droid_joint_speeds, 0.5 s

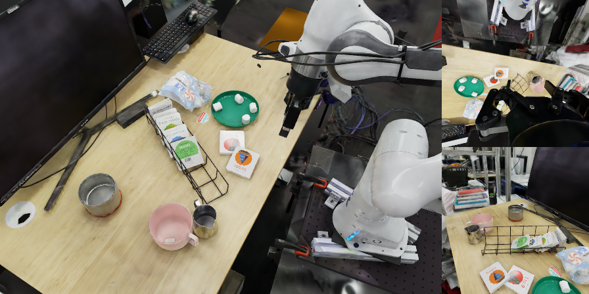R joints -1 -57 -17 -158 3 106 -17, 281 -34 321, 10 27 -96, -8 96 26, 88. Camera 234 560 1030, 21 -54 -82, -93 -36 1

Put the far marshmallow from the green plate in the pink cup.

[0.14, 0.43, -0.24, 0.24, 0.11, 0.10, -0.45, 0.00]
